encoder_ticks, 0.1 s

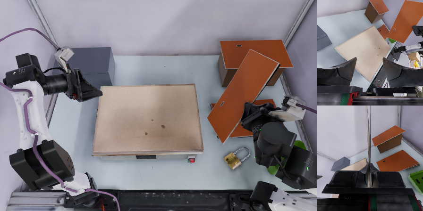R joints 58 37 51 -25 63 37, 223 -215 337, 99 -10 -8, -12 -88 -45, 5. L joints 25 84 88 -75 67 38, 298 283 301, 51 -78 -36, -62 -62 48, 86. Camera -169 34 937, 54 3 -84, 4 -100 -2
2709,2471,2625,1768,2764,2466,5,2334,3009,3053,1196,2810,2485,86

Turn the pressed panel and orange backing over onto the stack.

2568,2442,2544,1775,2661,2625,0,2334,3009,3053,1195,2810,2485,86
